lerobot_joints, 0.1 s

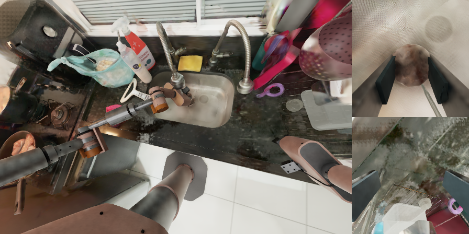R joints 136 -39 -117 -120 65 114 -96, 360 -419 257, 27 -1 -96, 61 77 17, 78. L joints -122 -103 149 -56 -13 58 -18, 592 -14 57, 35 -31 -88, -65 -76 1, 36. Camera 303 -149 752, 21 25 -95, 22 -96 -20
{"right_j1.pos": 136.4, "right_j2.pos": -38.6, "right_j3.pos": -116.7, "right_j4.pos": -120.4, "right_j5.pos": 65.0, "right_j6.pos": 114.2, "right_j7.pos": -96.2, "right_grip.pos": 100, "left_j1.pos": -122.5, "left_j2.pos": -103.2, "left_j3.pos": 148.5, "left_j4.pos": -56.2, "left_j5.pos": -13.4, "left_j6.pos": 58.1, "left_j7.pos": -17.5, "left_grip.pos": 46}

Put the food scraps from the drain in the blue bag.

{"right_j1.pos": 136.1, "right_j2.pos": -38.3, "right_j3.pos": -116.5, "right_j4.pos": -120.6, "right_j5.pos": 65.2, "right_j6.pos": 114.0, "right_j7.pos": -96.2, "right_grip.pos": 100, "left_j1.pos": -122.6, "left_j2.pos": -102.5, "left_j3.pos": 148.6, "left_j4.pos": -57.2, "left_j5.pos": -14.1, "left_j6.pos": 58.7, "left_j7.pos": -17.0, "left_grip.pos": 32}
